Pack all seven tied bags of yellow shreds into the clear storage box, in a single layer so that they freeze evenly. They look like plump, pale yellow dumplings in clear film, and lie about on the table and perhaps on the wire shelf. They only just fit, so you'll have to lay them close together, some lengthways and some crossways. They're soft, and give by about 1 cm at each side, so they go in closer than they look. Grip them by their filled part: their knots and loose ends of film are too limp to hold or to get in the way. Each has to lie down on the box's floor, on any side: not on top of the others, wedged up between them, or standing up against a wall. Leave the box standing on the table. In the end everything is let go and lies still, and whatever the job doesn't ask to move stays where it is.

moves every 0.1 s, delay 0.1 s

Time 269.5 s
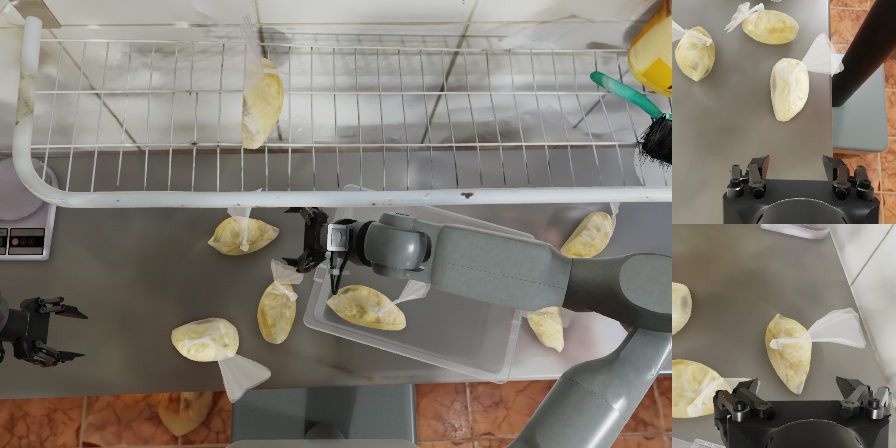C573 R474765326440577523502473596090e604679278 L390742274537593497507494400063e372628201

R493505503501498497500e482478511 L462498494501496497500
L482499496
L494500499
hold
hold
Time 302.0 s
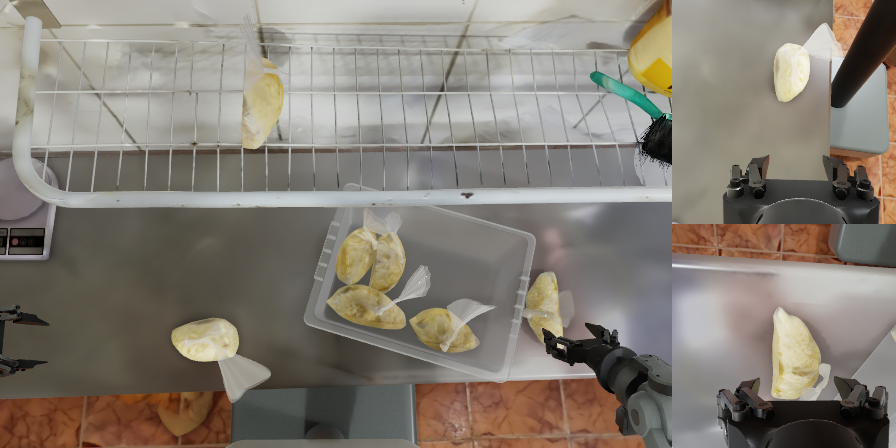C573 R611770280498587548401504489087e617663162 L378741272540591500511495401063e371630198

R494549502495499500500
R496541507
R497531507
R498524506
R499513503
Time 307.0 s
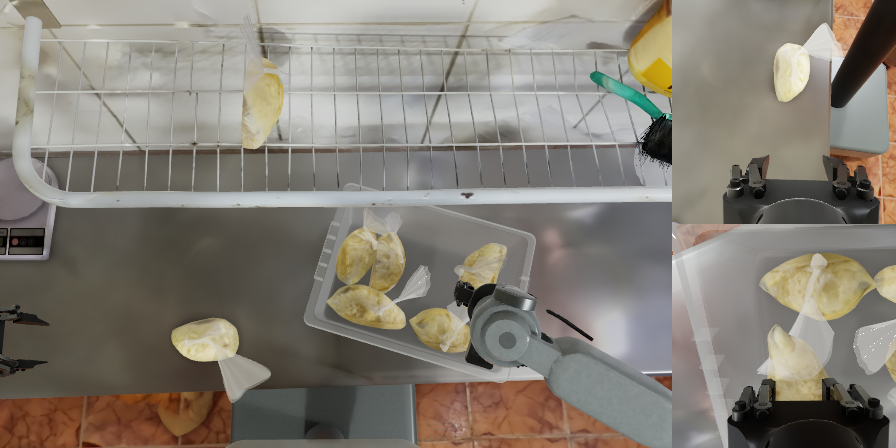C573 R570766298518592535405507529046e634685223 L378741272540591500511495401063e371630198

R506535496498499494490
R505537494498499494490
R502538493498499496490
R500537493
R500530494
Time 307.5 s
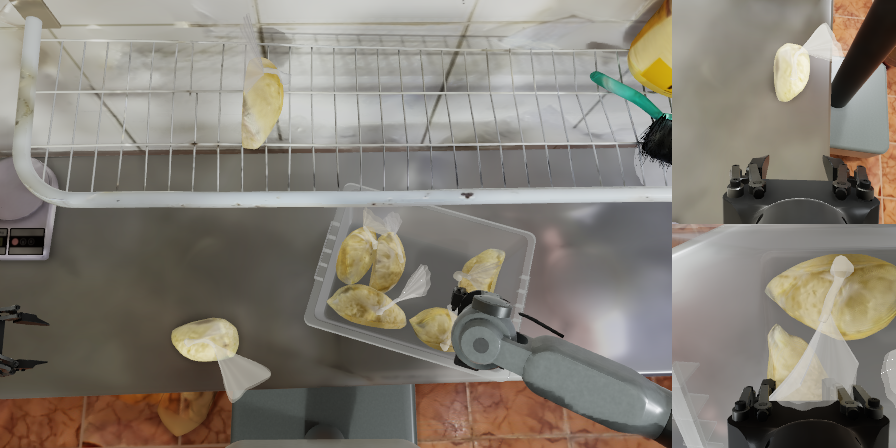C573 R573782298525590535405515529045e633689230 L378741272540591500511495401063e371630198

R500524494499500499460
R499513497500500499460
R500506498499500500460
R500500500500500500460e500496502
hold
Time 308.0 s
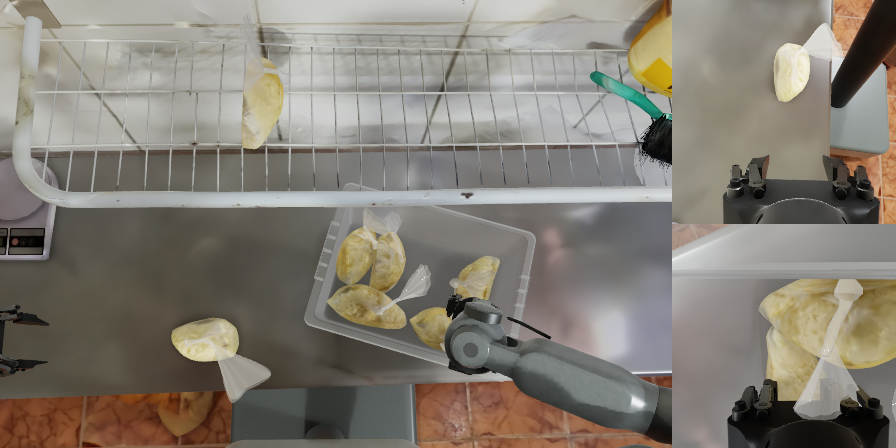C573 R572789296526590535406516529042e632691232 L378741272540591500511495401063e371630198

hold
hold
hold
R500500500500500500514
R500500499500500500512
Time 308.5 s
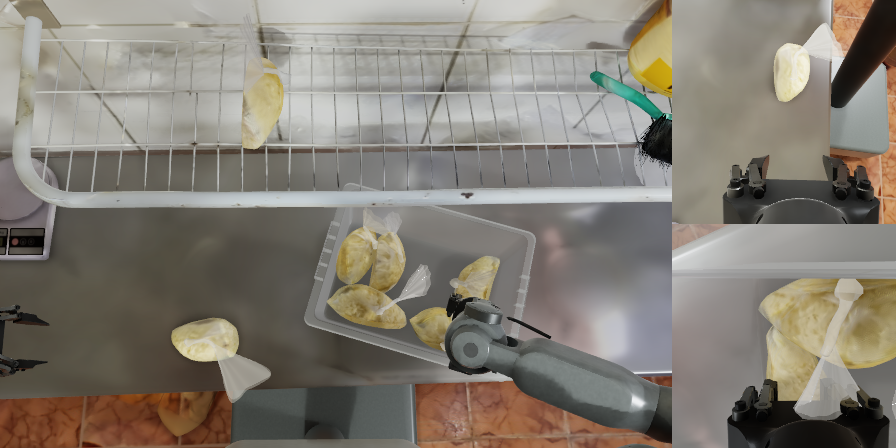C573 R573789296526590535406516529043e632690232 L378741272540591500511495401063e371630198

R500500500500500500510
hold
hold
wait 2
R498478501
R497456502
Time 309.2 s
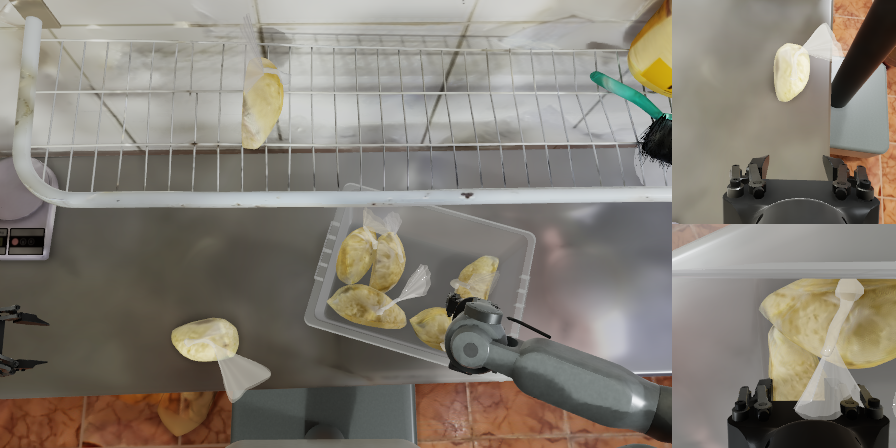C573 R573789295526590534406517529053e632690232 L378741272540591500511495401063e371630198

R484447505499498507500
R474452502496497514500
R459460501493498518500
R447467500490499519500
R444469496489499519500
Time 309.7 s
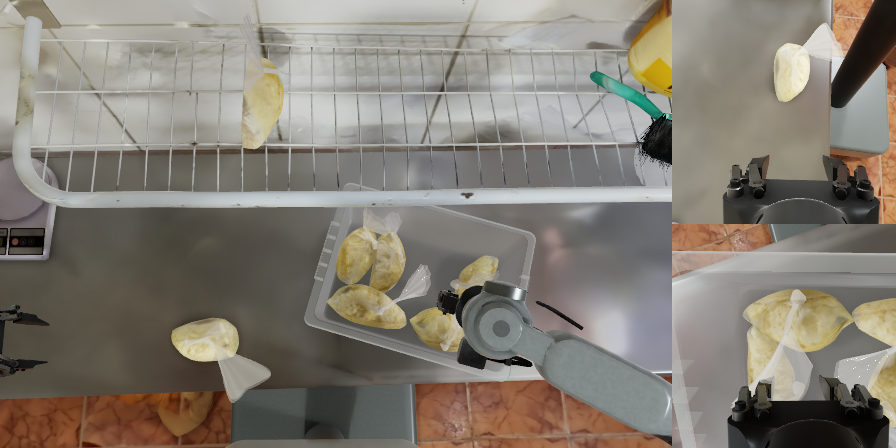C573 R558769292506597522403500524053e633685229 L378741272540591500511495401063e371630198

R446469492488500518500
R450467488487503516500e494488523
R452465486486504515500e493485525
R453461484486505513500
R452460482485507511500
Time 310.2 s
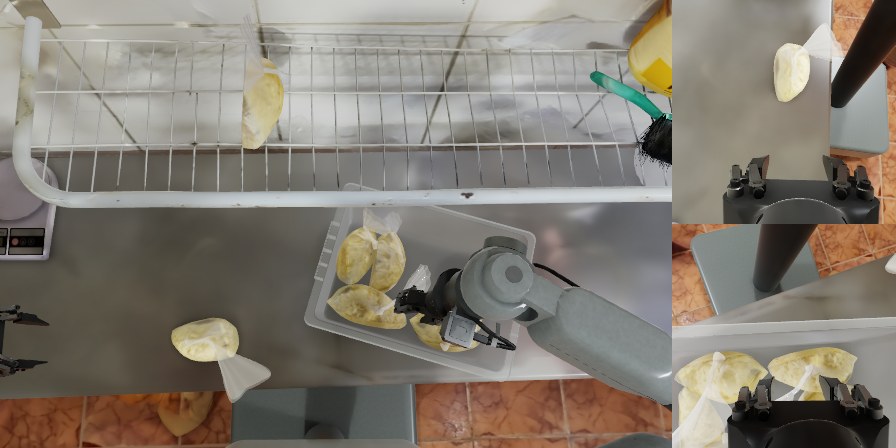C573 R531753282475597496408478532053e630681240 L378741272540591500511495401063e371630198

R452460479483509509500
R452461478482510507500
R451465480481512505500e481478534
R448469482481514504500e479477533
R449481487482518502500
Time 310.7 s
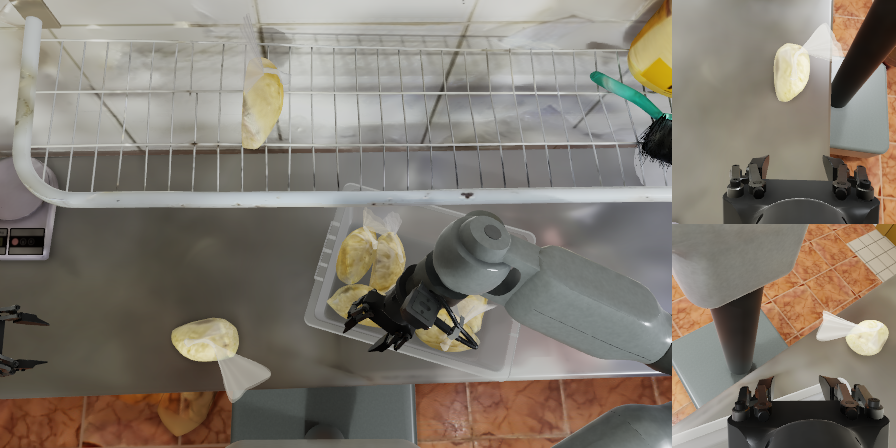C573 R506734270458586471421481559053e623676256 L378741272540591500511495401063e371630198

R447489489482519501500
R447505492483519501500
R446516497485520501500
R450532501488520501500e478509525
R453542505491519502500e478511524
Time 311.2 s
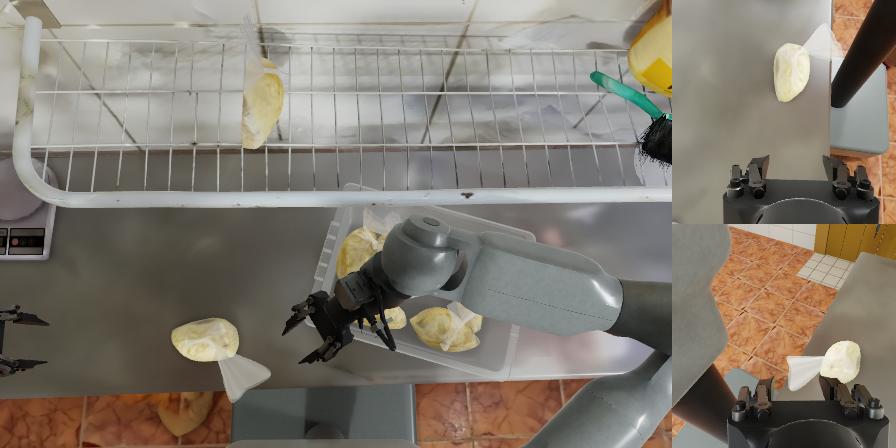C573 R478734269442575467450500587053e612677270 L378741272540591500511495401063e371630198

R462552509494518500500
R466556509496516499500
R470556508498514498500e473521522
R473554508500513497500e470514523
R481546506501510496500
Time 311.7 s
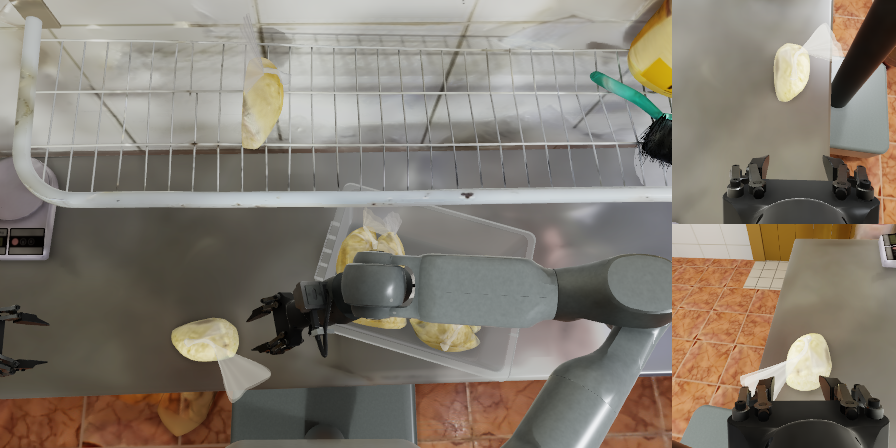C573 R460759277434573484481504598053e602685280 L378741272540591500511495401063e371630198

R485537503501508496500
R491521500501504498500e484503510
R496507496e492494506
hold
hold
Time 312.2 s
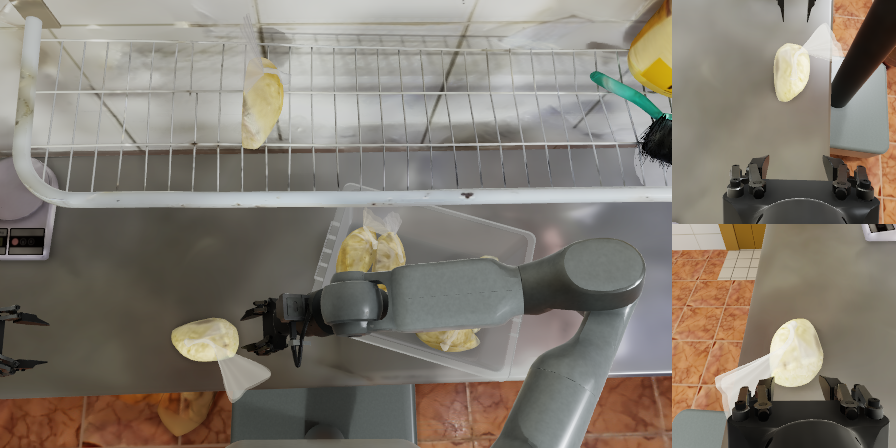C573 R455771278436576491490503599053e593689286 L378741272540591500511495401063e371630198

hold
hold
R491507500501501500536
R483514499501502501536
R473524494501501502526e468505516
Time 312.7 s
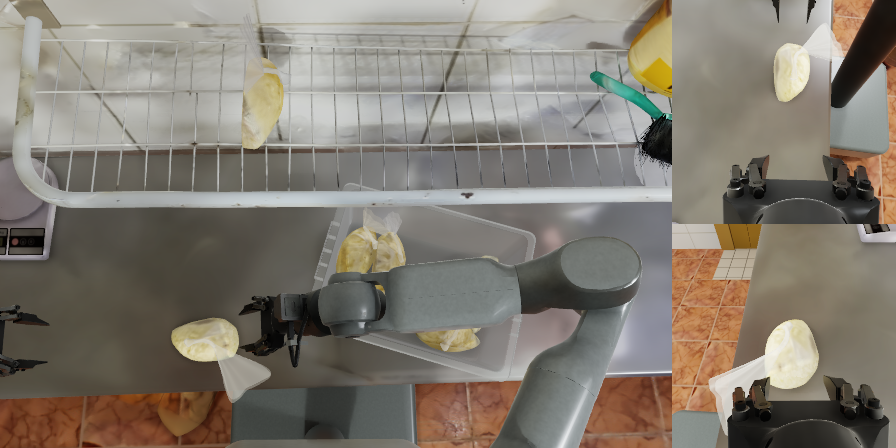C573 R453772279435576493491501600072e591689287 L378741272540591500511495401063e371630198

R468530493501501502508e459505519
R469532493
R469528494
R473524494e465510510
R477521495e469505508
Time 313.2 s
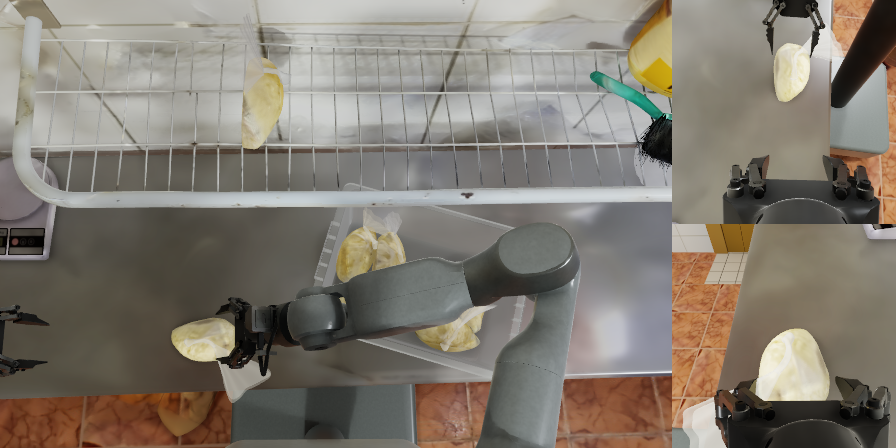C573 R438785278433574495493500600088e575695293 L378741272540591500511495401063e371630198

R484516497
R486512499
R492507498
R497504498
hold
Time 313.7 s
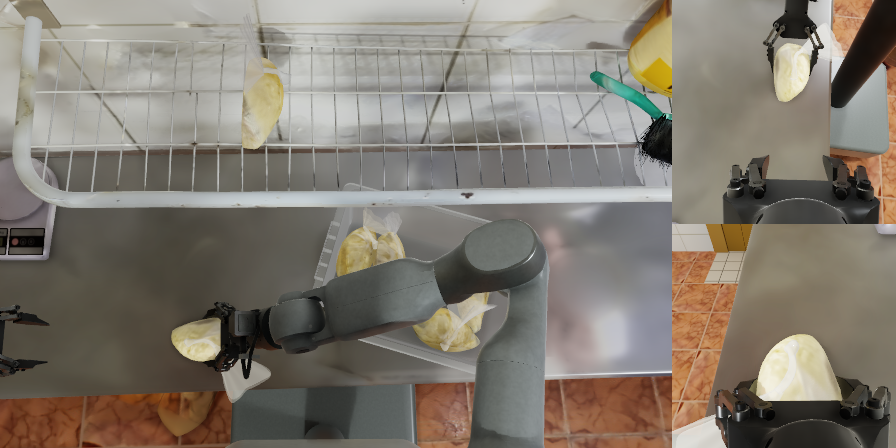C573 R432790277433575495493500600088e566697296 L378741272540591500511495401063e371630198

hold
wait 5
R500500500500500500460
R500500500500500500460
R500500500500500500460
R500500500500500500460
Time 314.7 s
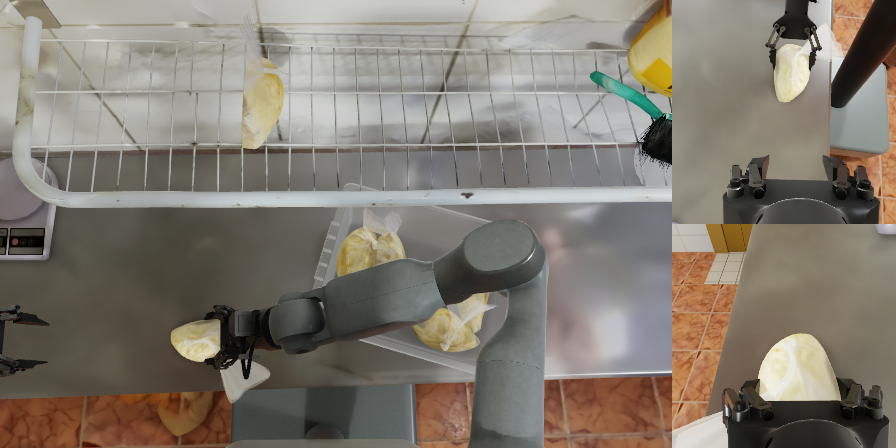C573 R432791277433574495493500600078e566697295 L378741272540591500511495401063e371630198

R500500500500500500460
R500500500500500500460
R501483500500502500490
R502467500500503501490
R513449507500508503490
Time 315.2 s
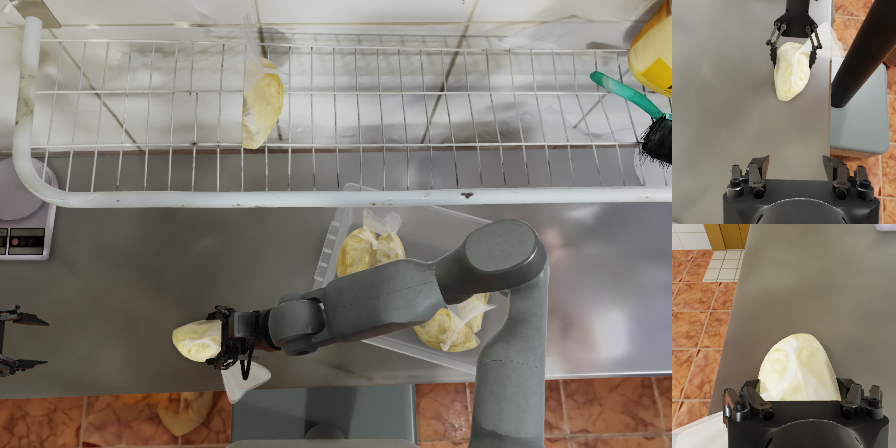C573 R432788276434575496494501600078e567695295 L378741272540591500511495401063e371630198

R526442518500514502490
R537445524499518500490e539458491
R540448528499519499490e536451489
R545453531501519498490
R546454532502520498490
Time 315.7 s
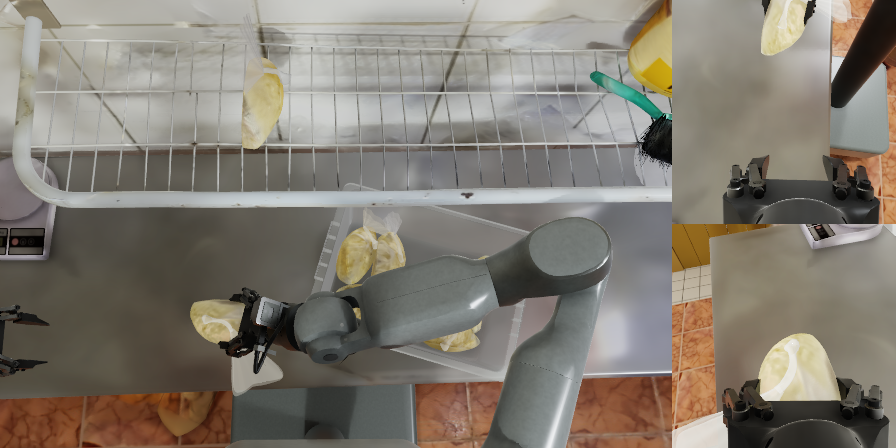C573 R448765285436576512522503597078e582681291 L378741272540591500511495401063e371630198

R548458530502522498490e533460479
R548460530502522498490e530457477
R553467529502522497490
R555471529502524498490
R557478527502525498490
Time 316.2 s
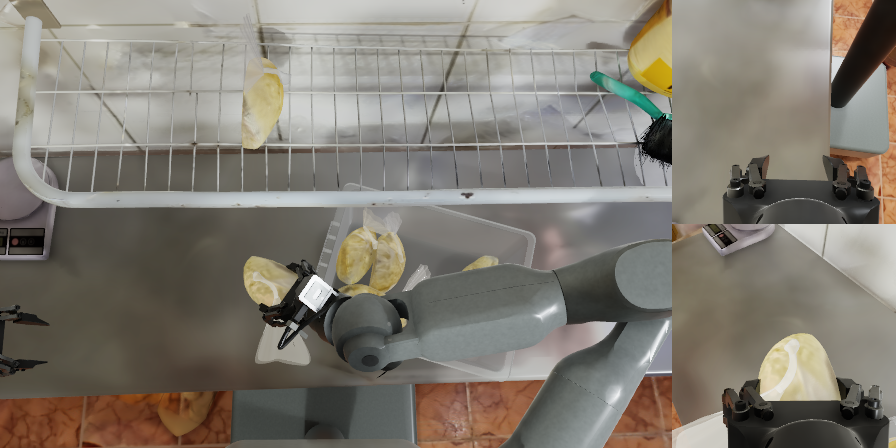C573 R471750298449579533555501584078e597666282 L378741272540591500511495401063e371630198

R558483525502525498490e523485476
R558492521502525497490e520489479
R559498519501525496490
R558507514500525497490
R557511514500525498490
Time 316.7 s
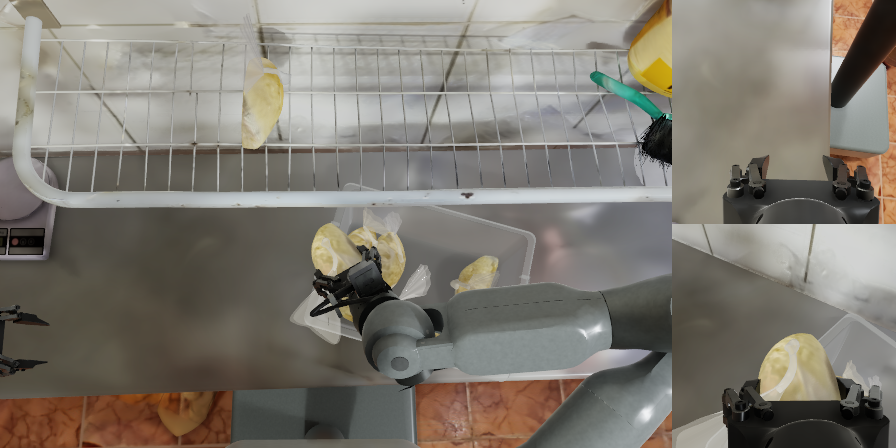C573 R504745311477581554588494547078e608661272 L378741272540591500511495401063e371630198

R558518508499524497490
R559521505499525497490e508498490
R559524500500525498490e507496491
R561524499501524498490
R557525495501522498490
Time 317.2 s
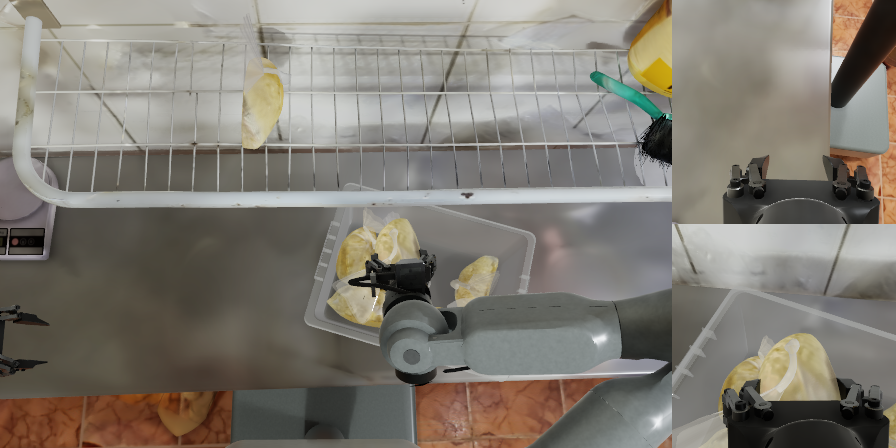C573 R534754315505581558599491504078e612662268 L378741272540591500511495401063e371630198

R553526491501521499490e506501493
R542522490501517499490e502493496
R536515493501513498490
R519507497501507499490
R507502499e500496498
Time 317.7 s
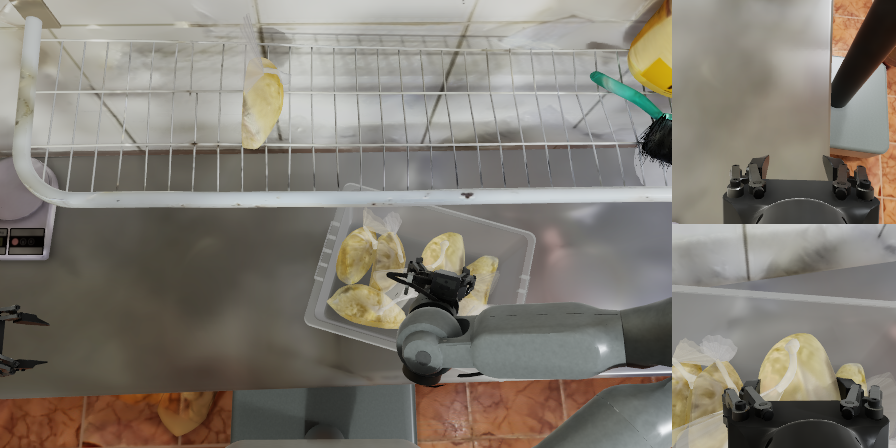C573 R555765311524580556596489474078e615663265 L378741272540591500511495401063e371630198

Re499495500
R499498502
R499498502
R499498501
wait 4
R500513500
R501527500
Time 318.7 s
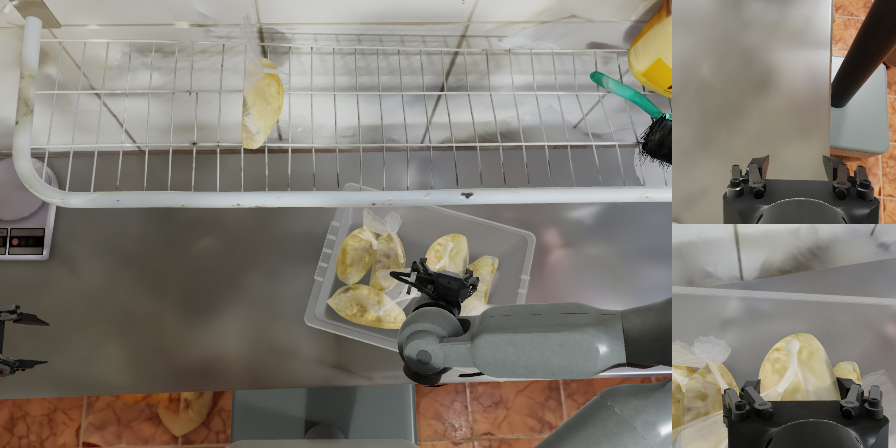C573 R556765311525579555595489473078e615662265 L378741272540591500511495401063e371630198

R503540496499499500490
R503543496e484513521
R505540494e484512520
R505535496
R509526495
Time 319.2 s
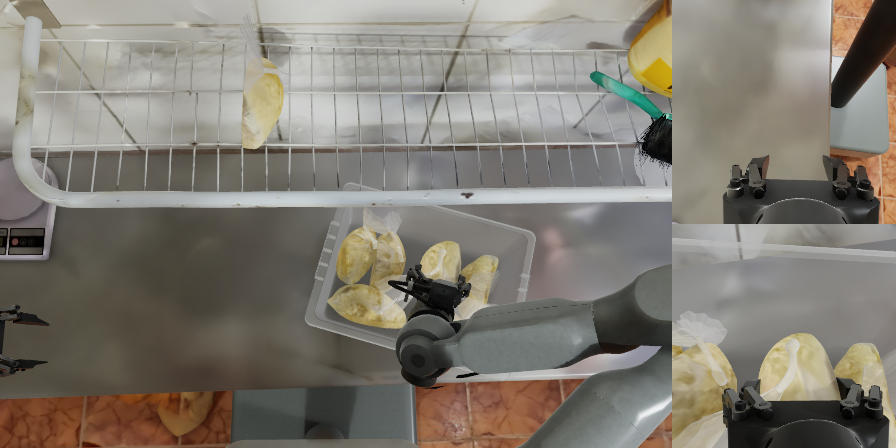C573 R556782311524579556596491473078e610668272 L378741272540591500511495401063e371630198

R513518493
R515510493
R516507492e514509487
R512505494e511508490
R508504494
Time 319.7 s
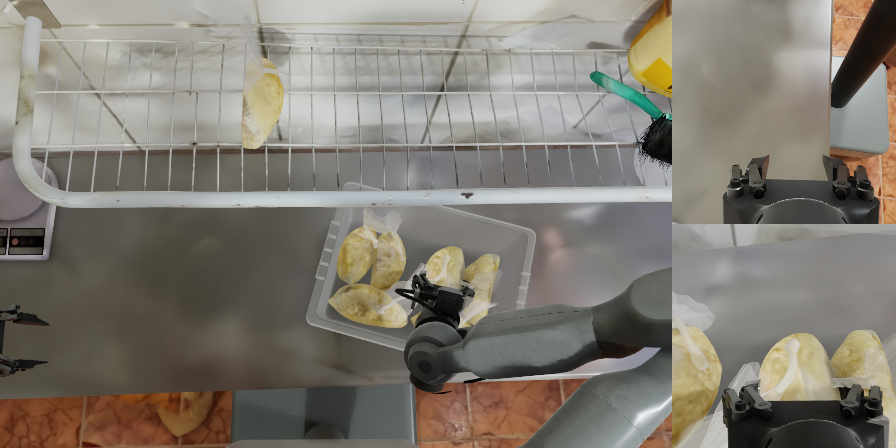C573 R560787310523579557596491475078e611672271 L378741272540591500511495401063e371630198

R505503496
R504503497
R504503497
R503502497
R503502498
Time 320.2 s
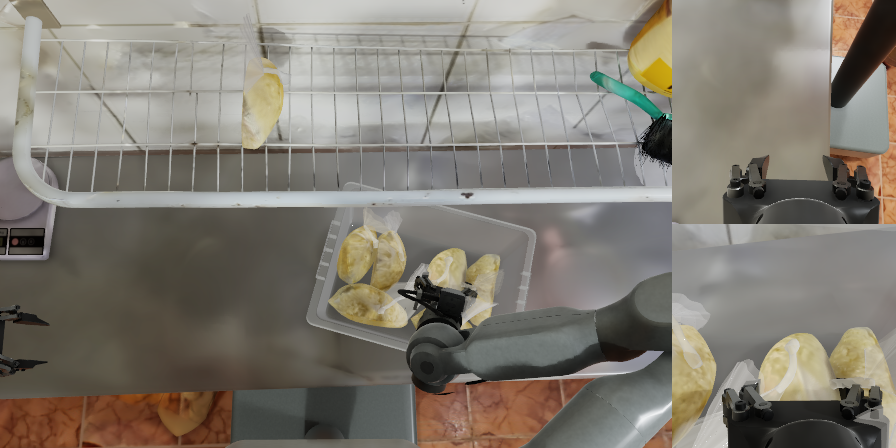C573 R561788309523579557596490474078e613672269 L378741272540591500511495401063e371630198

R502502498
R502501498
R502501499500500499514
R501501499500500499512
R501501499500500500510
hold
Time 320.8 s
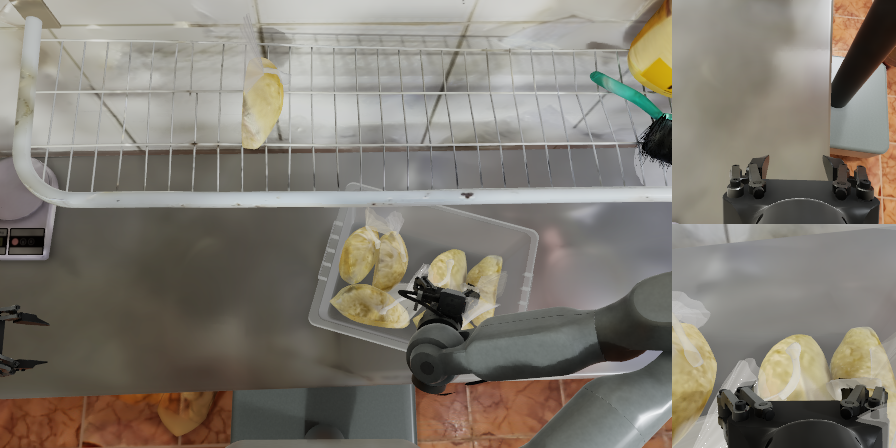C573 R562788308524579556596490474086e613673270 L378741272540591500511495401063e371630198

hold
hold
hold
R499479500500501500500
R498459500500502500500
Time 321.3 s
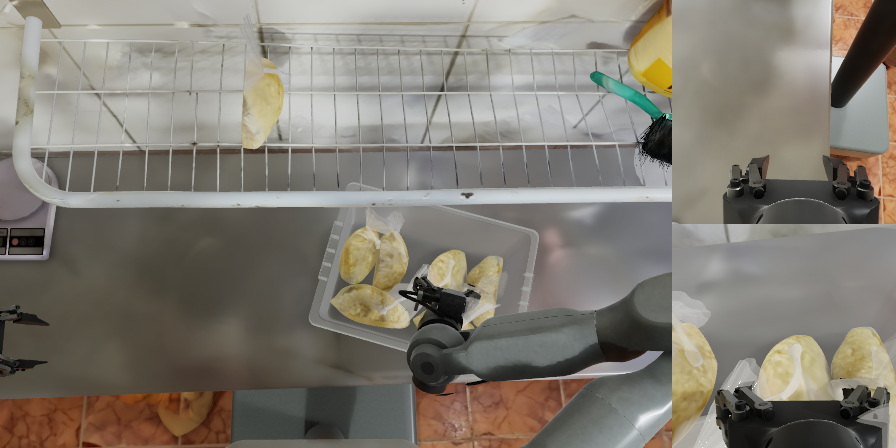C573 R562788308524579556596490474087e613673269 L378741272540591500511495401063e371630198

R485446511501492500500
R472444520502482501500
R459453524502476501500
R450463526501473501500
R448464522501471500500
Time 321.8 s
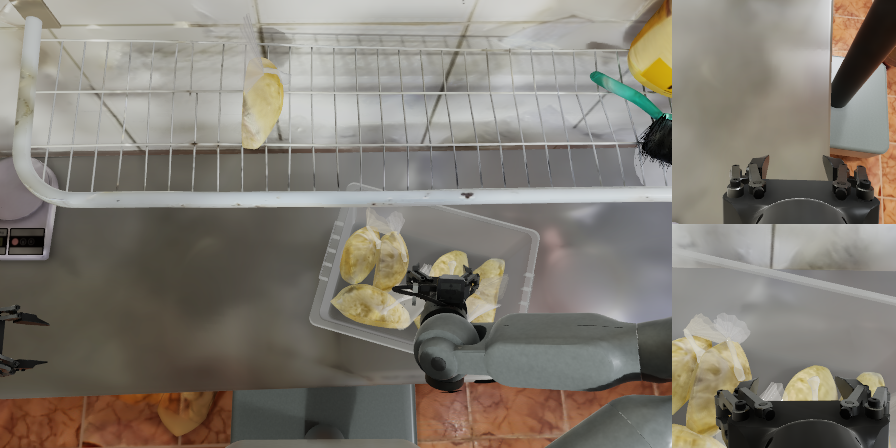C573 R552768312512581557599487499088e618660259 L378741272540591500511495401063e371630198

R450459519502471499500e498474488
R451455513503471499500
R451454509504471499500
R453453504505472499500
R455454500505473498500
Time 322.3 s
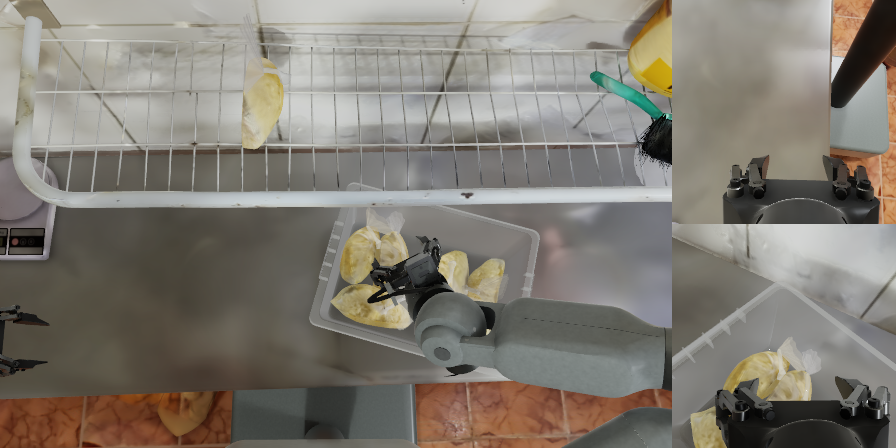C573 R527751316484582555586484549088e618649253 L378741272540591500511495401063e371630198

R454452495507473498500
R453450491508473498500
R454449485508472497500e490469485
R455449482510472496500e487464483
R461451481512474495500
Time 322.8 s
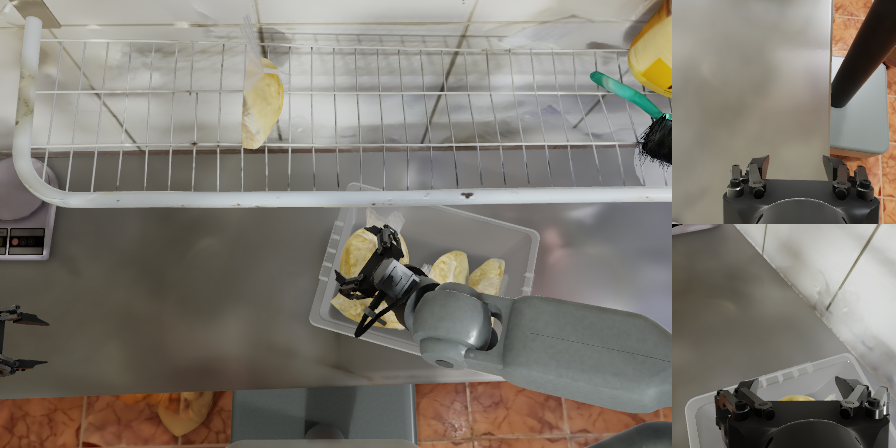C573 R505730310461578548553476581088e616639246 L378741272540591500511495401063e371630198

R463454478511475495500
R465453475512475494500e490473478
R466450476514474494500e487469474
R471449482515474492500
R475450486514476490500
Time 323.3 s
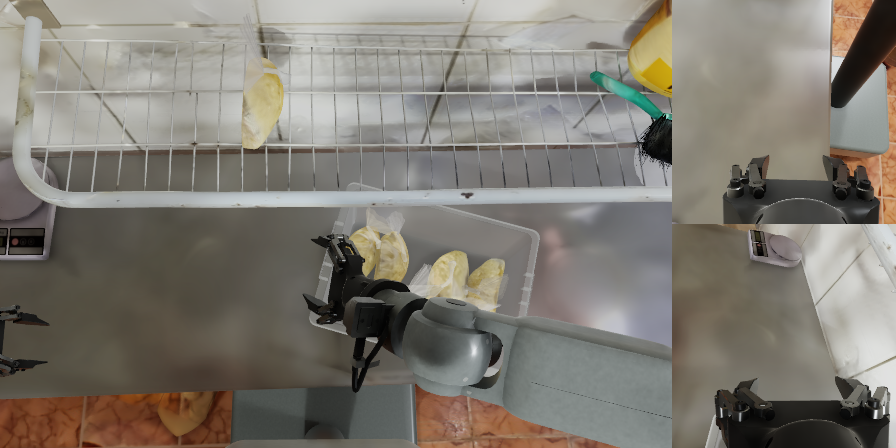C573 R488708297448575541509457590088e611626237 L378741272540591500511495401063e371630198

R477449495514476488500e478470479
R479448502515476487500e472465478
R487452516514478484500
R490456523513479483500
R491458534513480481500
